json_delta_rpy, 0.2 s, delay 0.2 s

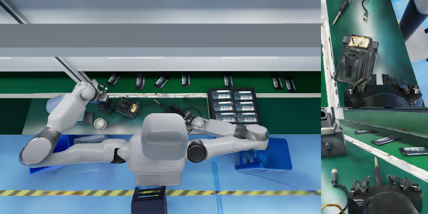R 349 -74 28, 55 73 -42, 80 -60 -1, 41. L 289 292 168, -7 -30 -95, -98 22 0, 12. Camera -36 -21 1188, 32 0 -95, -1 -100 0

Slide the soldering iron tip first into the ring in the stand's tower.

{"right": {"position": {"x": -0.1, "y": 0.2, "z": -1.2}, "rotation": {"roll": -0.3, "pitch": 0.0, "yaw": 0.1}, "grip": 0.41}, "left": {"position": {"x": 5.0, "y": 3.4, "z": -0.5}, "rotation": {"roll": -0.1, "pitch": 0.0, "yaw": 0.2}, "grip": 0.13}}
